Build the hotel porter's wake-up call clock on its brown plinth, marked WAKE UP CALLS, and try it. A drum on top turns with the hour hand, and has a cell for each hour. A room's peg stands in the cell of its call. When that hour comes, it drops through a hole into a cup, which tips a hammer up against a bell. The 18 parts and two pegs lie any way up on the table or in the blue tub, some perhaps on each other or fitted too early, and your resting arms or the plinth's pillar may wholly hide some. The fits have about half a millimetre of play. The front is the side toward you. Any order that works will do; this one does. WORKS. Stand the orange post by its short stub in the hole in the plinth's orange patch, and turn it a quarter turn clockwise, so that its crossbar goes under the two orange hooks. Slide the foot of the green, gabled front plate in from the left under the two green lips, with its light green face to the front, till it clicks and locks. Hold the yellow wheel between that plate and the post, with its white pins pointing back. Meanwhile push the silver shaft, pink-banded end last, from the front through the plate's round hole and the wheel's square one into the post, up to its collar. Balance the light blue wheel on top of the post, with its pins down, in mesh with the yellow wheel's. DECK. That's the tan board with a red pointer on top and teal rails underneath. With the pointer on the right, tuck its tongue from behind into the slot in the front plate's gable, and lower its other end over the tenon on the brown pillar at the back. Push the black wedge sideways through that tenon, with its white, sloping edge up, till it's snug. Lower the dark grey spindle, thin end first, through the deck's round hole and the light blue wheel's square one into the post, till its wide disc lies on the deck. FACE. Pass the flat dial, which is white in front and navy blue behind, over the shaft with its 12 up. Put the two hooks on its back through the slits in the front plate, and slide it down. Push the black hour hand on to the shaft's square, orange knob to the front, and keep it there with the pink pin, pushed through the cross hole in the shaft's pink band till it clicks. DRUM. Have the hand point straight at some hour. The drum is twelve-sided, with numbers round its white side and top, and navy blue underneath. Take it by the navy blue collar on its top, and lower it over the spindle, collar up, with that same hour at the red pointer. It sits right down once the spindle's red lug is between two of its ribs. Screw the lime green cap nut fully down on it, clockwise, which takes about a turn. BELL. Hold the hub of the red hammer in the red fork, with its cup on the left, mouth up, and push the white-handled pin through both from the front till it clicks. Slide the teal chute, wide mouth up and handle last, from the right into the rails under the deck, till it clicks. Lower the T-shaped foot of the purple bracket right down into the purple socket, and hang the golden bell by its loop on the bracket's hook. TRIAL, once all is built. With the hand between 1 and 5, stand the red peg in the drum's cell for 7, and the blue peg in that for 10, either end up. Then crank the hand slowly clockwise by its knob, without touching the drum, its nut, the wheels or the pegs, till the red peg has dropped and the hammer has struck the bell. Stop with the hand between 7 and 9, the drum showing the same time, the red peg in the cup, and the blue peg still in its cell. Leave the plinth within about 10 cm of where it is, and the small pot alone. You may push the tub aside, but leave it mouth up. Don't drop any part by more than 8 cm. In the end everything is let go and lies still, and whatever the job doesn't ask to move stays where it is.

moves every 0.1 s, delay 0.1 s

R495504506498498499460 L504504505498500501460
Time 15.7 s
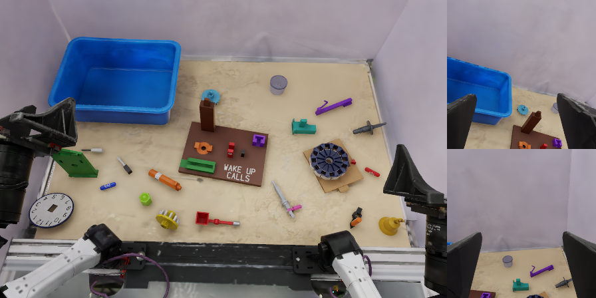C562 R583609308505457590600504496089 L428612331509486599592463486090

R491508512496496498460 L507509510495499501460
R478519527490491495460 L514523524488497502460
R466530541484486492479 L521535538481496503482
R451547554476479489483 L521556553472493502487
R441561562471474488492 L522570561466493500500
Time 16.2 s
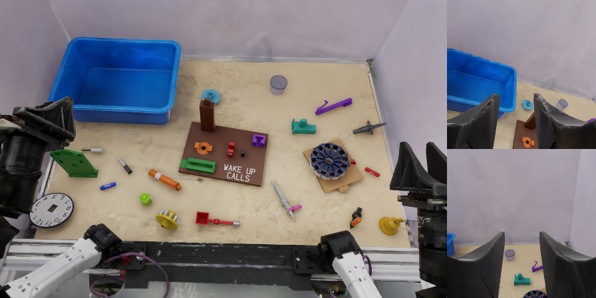C562 R579613314498464593600500502034 L431618338504497600593464495037

R434574557467470489500 L514582559462493494500
R432580547465467491500 L507587553461492489500
R432583530464466493500 L493590545461487483500
R433585518464466495500 L486589539462483480500
R436589503461465497500 L480587533464480476500
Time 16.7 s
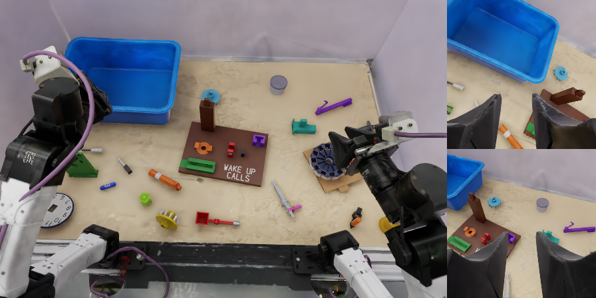C562 R560638335469504595595495531030 L433645361489541591591468525035

R440591493459467499500 L477585530465477474500
R445589478456467501500 L472580526468474473500
R446588466454467502500 L471572523472472473500
R448585453453466501500 L471561519477471475500
R451582446453466499500 L471555515480471476500
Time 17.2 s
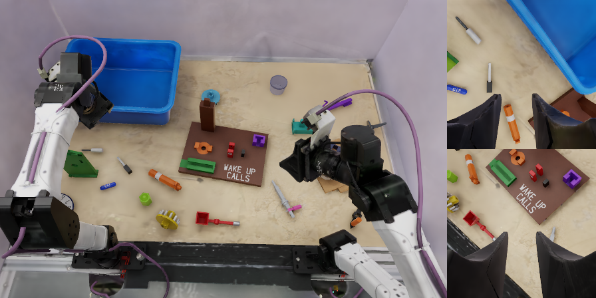C562 R538677335436553556574522564030 L419686377483587546565475572035

R454577449464465492500 L473548509483472478500
R456572455476464486500 L475543505485473480500
R458561470496464483500 L479537502487475483500
R458553486513463483500 L481534500488477484500
R461542499524466487500 L484530498490480486500
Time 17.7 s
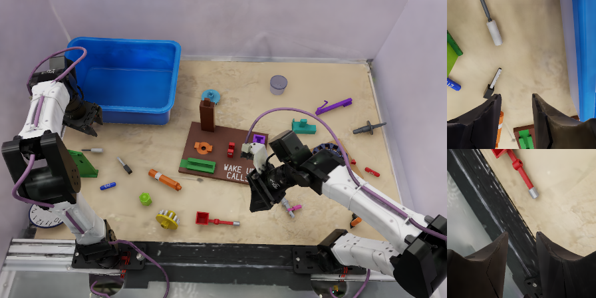C562 R522708319437578498553544573030 L407708381493598518534485593035

R463537505528469489500 L484528498491482488500
R467530507528473492500 L488525497493484490500
R468523508526476494500 L490523498494486492500
R471514508523480497500 L494519500497490494500
R473510507520483499500 L496518501499494497500
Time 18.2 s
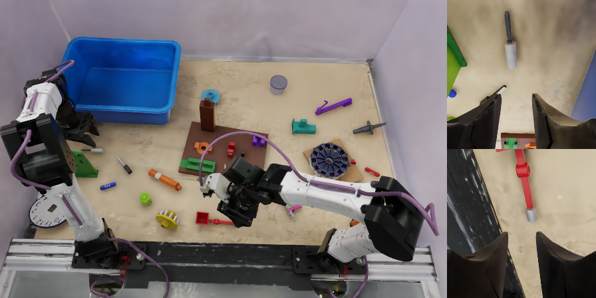C562 R511726314457590493524519595030 L400723380503600503512496599035

R478504507516487501500 L498514502500496498500
R481501506513490502500 L500513499500497498500
R485497507509493503500 L500509498
R487495506507496503500 L500506497
R489493505505497503500 L500503497
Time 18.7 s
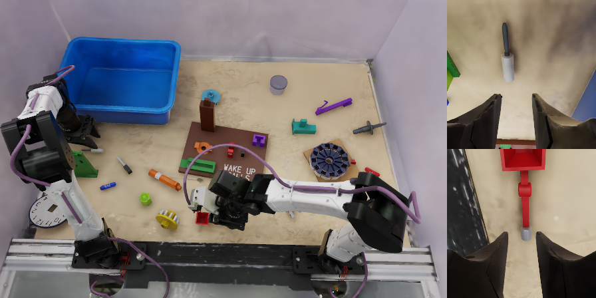C562 R506731314462593500509503600030 L399728380505600503508497600035

R489493504504497503500 L500502497
R489493503503497503500 L500502496
R490493503503497503500 L500502496
R491494502502498503500 L500501496
R495496501 L501501497
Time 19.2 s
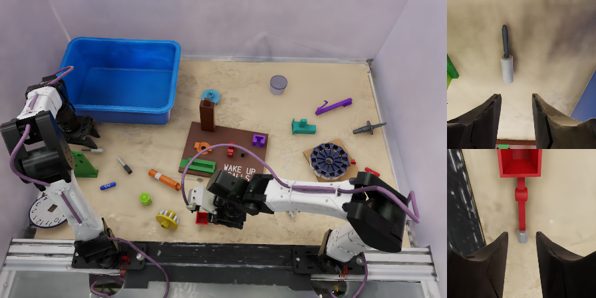C562 R505730315461592503507500600030 L399729380506600504506496600035

R498498501 L501500498
hold
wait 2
R499503499500501502500 L503503496497501497500
R498506499501501503500 L505506492495502494500
R497515498501501503500 L506513491494502492500
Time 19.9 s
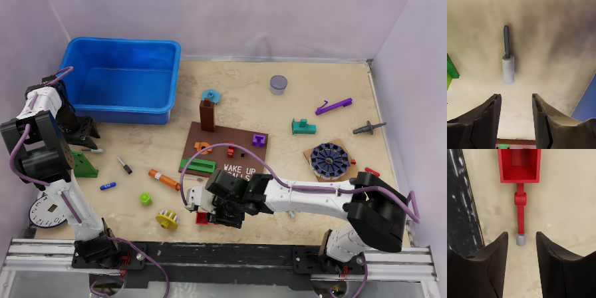C562 R504730316460592503506499600030 L399729380506600503506497600035

R500524497 L505517492495502492500
R502526497 L503517497498503495500
R502525498 L502515499500503497500
R502519498 L501512501502504499500
R503516498 L499509504503503500500
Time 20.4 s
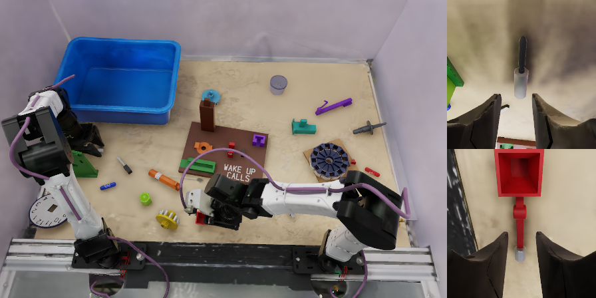C562 R502734316457590505505497600030 L400736377515599495505505600035

R504513497 L498505505503503501500
R506511496 L498503505503503501500
R507510496498501498500 L498501504502503501500
R508509496498501497500 L499501503502503500500
R509509496498501497500 L499500503502503500500
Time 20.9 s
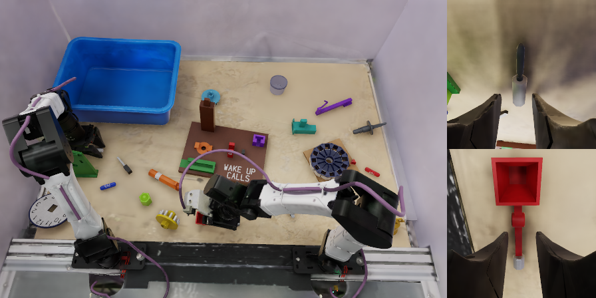C562 R500736316455589505505496600030 L400738377515599496505504600035

R509509496498502497500 L499500503502503500500
R509509496498502497500 L499500502501503500500
R506506497 L499500502
R502503498
R500500499 L499499502
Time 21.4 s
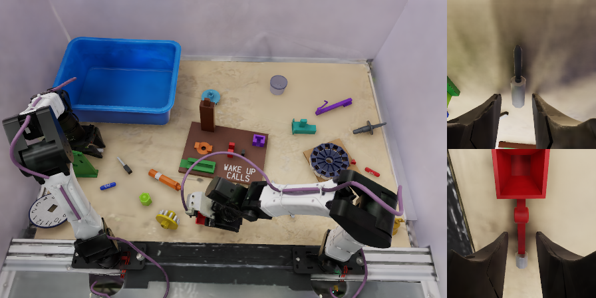C562 R502738315458591504505498600030 L400739377515599496507503600035

L499498502
L499498502
L499498502
L499498502
L499498502
L499498502499500499500
L499498502
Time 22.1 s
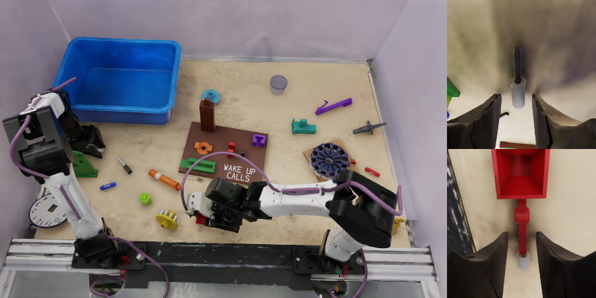C562 R502738315458591504507498600030 L401739377515599496508503600035

hold
L501499497
L501499496
L500499497
hold
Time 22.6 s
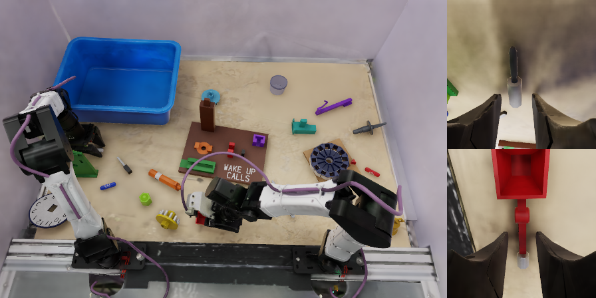C562 R502738315458591504507498600030 L400739378516599495508504600035

hold
hold
hold
hold
R500500500500499500470 L500500501500500500466
R500500501500499500470 L500500501500500500466
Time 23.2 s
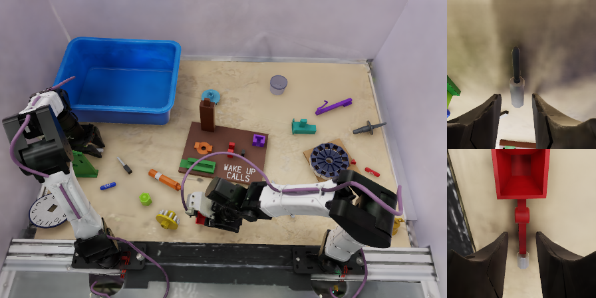C562 R502738315458591504507498600025 L400739377516599494508504600029

R500500500500499500480 L501500501500500500478
R500500500500500500493 L500500501500500501488
R500500500500500500493 L500500501500500501488
R500500500500500500493 L500500501500500500488
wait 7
R500500500500500500523 L501501499500500500522
R500500500500500500523 L501501500500500500522
R500500500500500500521 L501500500500500500521
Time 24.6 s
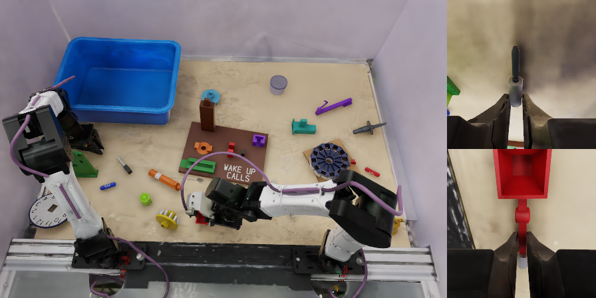C562 R502738315458591504507498600018 L400738378516599495508504600023

hold
hold
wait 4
R500496501501500506500 L501497500500501504500
R501493502501500512500 L501494500500501507500
R501491502502499521500 L500493499501502515500
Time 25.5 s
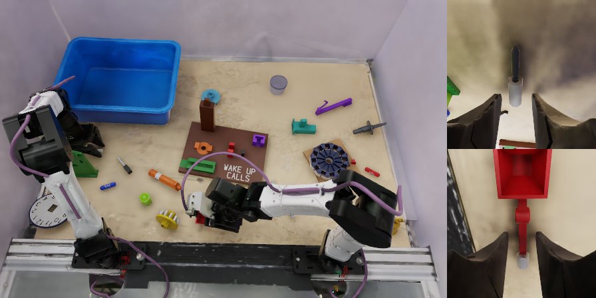C562 R502739315457590505507498600030 L400738378516599495508504600034

R498489502502499527500 L499491499502502522500
R493488504502499532500 L497490499503502527500
R489488504503498535500 L493488501504502530500
R487489503503498536500 L489492502504501532500
R487489503503498537500 L487495501504500533500
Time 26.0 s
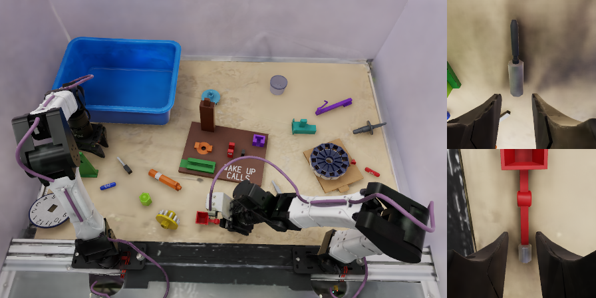C562 R506738314433574507508497600030 L403737377495600494513506599034

R488492502503498533500 L486497501504499529500
R500500500500500500500 L500500500500500500500
R500500500500500500500 L500500500500500500500
R503500499499500493500
R506504499499500496500
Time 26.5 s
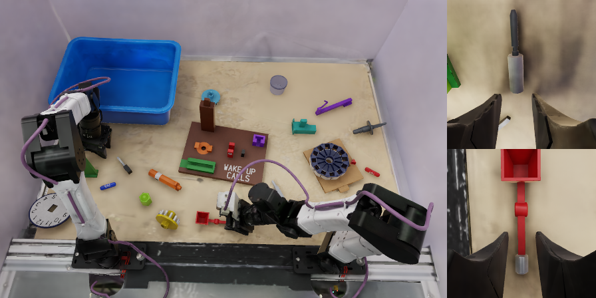C562 R503736315419559509508496600030 L405738377481598495515508599034

R505505499499500496500 L498500500
R502502500 L498500500
R502501501 L498500500
L498500500
L498500500
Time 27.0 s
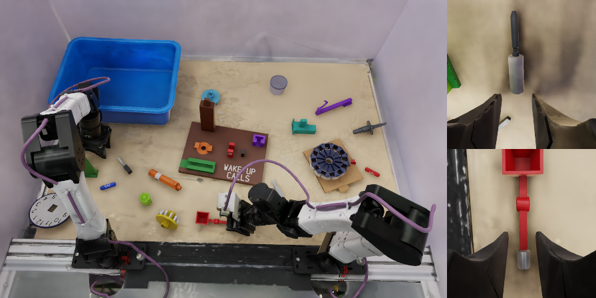C562 R504737315421561508508497600030 L405738377481598495515508599034

R502499501 L497496500
R502498502500501499500 L497492500
R502496502 L495488501503500505500
R500493502 L492482502505500509500
R497490502500501502500 L487485504509499513500
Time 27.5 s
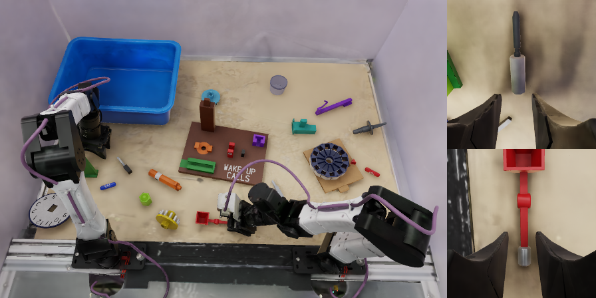C562 R506737314422562508508497600030 L404738376480598495515508599034

R494486503501501505500 L484489505512498517500
R491483505502500509500 L487498504510498514500
R489482505502500512500 L490504505508497510500
R489483504502499514500 L493505508506498506500
R489484503502499516500 L496504506505498504500
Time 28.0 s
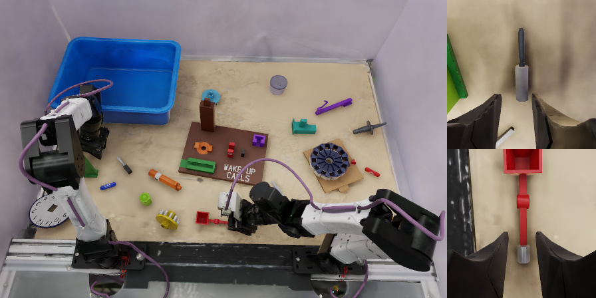C562 R505735315421561509508496600030 L401737376468595501514504599034

R490486502502499517500 L497503503504498503500
R489486501501499518500 L498503501502498502500
R489489501501499517500 L499502499
R490492501500499516500
R492494501500499513500
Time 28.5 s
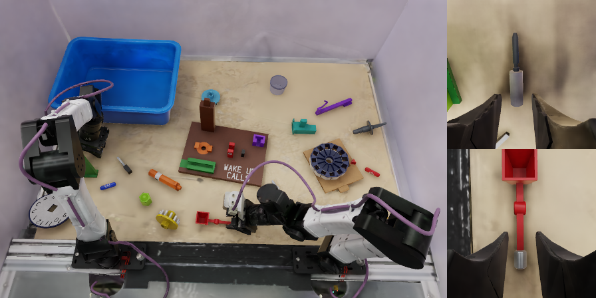C562 R504735316415551510508495600030 L400738377467594503514502599034

R493495501500499511500
R493493500500499509500
R493494500500499508500
R495496499499500507500
R496498499499500506500
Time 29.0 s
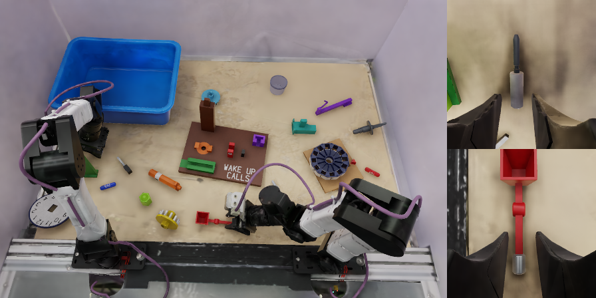C562 R504736316412547510508495600030 L400738377466594503512501599034

R498501498498500505500
R500503497498500504500
R501503496498500503500
R503503496497500502500
R504503496497500500500
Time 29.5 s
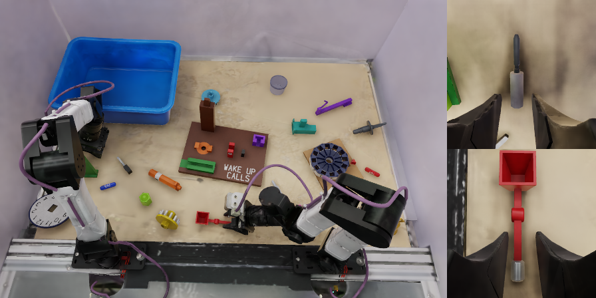C562 R502737317410543510508494599030 L400738377465594503512501599034

R504503496497500500500
R504503496497500500500
R504503496497500500500
R503503496497500500500
R503503496
R502503497
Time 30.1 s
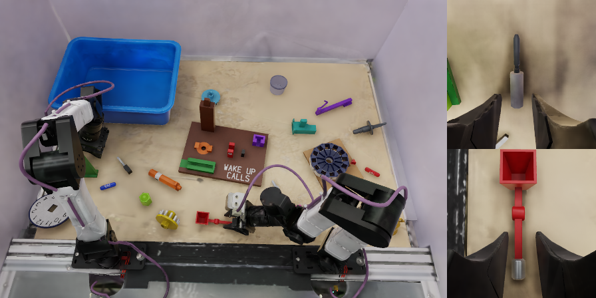C562 R503737316410543510508495600030 L400738377465594504512501599034

R502503497
R501503498
R501502498
R501502498
R501502498
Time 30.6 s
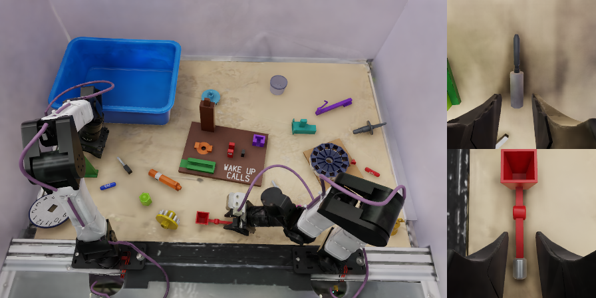C562 R503737316410542509509496600030 L400738377465594504512501599034

R501502498
R501502499
R501502499
R501502499
R501502499
R501502500
R501502500
R501502499
R501503497
R501503496
R501503497
R501503497
R501503497
R501503497
R501503497
R501503498
R501503498
R501503498
R501503498
R501503499
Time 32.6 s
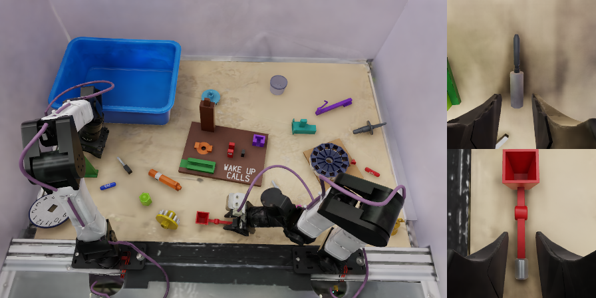C562 R503737315410542509508496600030 L400738377465594504512501599034

R502503500
R502503500
R502503500
R502503500499500498470 L500500500500500500466
R501503500499500498470 L500500500500500500466
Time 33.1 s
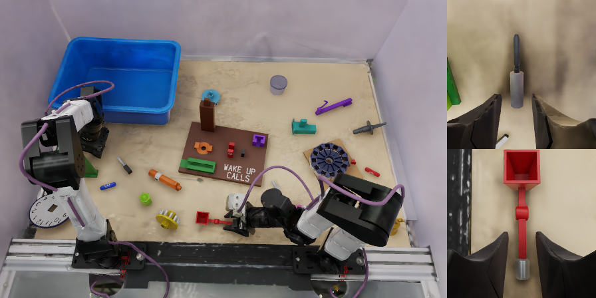C562 R502737315410542509508496600025 L400738377465594504512501599029

R502502501499500499480 L500500500500500500478
R502503502500500498493 L500500500500500500489
R502503502500500498493 L500500500500500500489
R502503502500501498493 L500500500500500500489
R502503502
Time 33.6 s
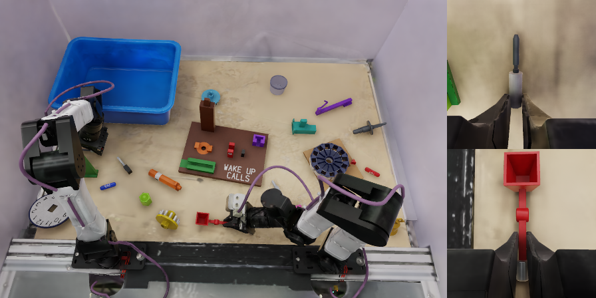C562 R502736315409541508508497600008 L400738377465594504512500599012

R502502502
R502502502
R502502502
R502502501
R502502501
R501502500
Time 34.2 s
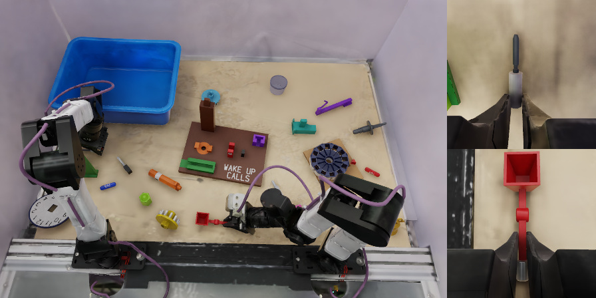C562 R502736315410542508508497600008 L400738377465594504512500599012

R502502501
R501502500
R501502501
R501502500
R501502500
R501502500
R502502500499500499493 L501494498499501500490
R503501500499500498493 L501488496498500500490
R502499499 L502479499499501499490
R502498498498500497493 L503470504502502499490
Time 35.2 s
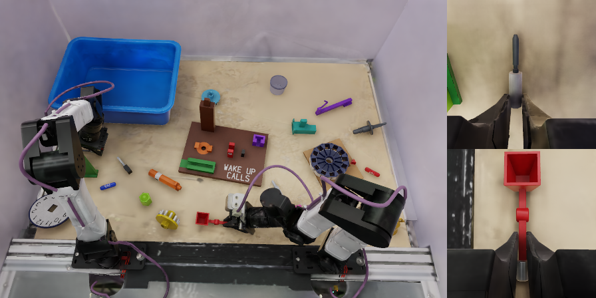C562 R502736315410543508507497600008 L400738376465594502512502599012

R502494498498500497493 L510466512506504498490
R501490499498499497493 L517466518509507497490
R499481502499499499493 L527473519510511496490
R496472505501498501493 L535480519511514495490
R488462519505497503493 L540485518511516494490
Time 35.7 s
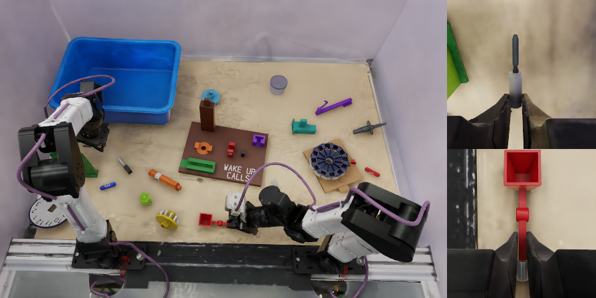C562 R505736314414550507507499600008 L405729377468594508517497598012

R479451532509495507493 L542490515512516493490
R469443549513493511493 L545494513512517492490
R462436557517491515493 L547496514513518491490
R462438563519490516493 L549495514513519491490
R464442565520489516493 L550494514514520490490
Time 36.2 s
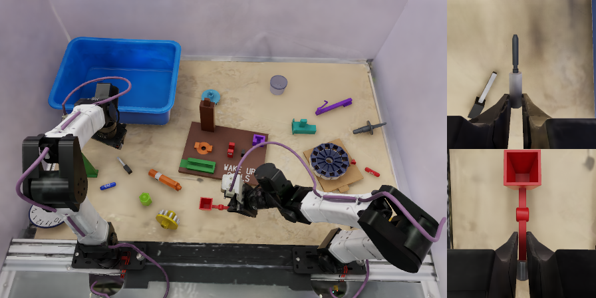C562 R505730324418556508508498600008 L419727378478595521533487594012

R470444569520489516493 L552493511515521490490
R473444573521490516493 L553492509515521489490
R481448574519492516493 L555491507516523489490
R488452574517493515493 L557490506517523489490
R498463566511496513493 L558489502517525488490
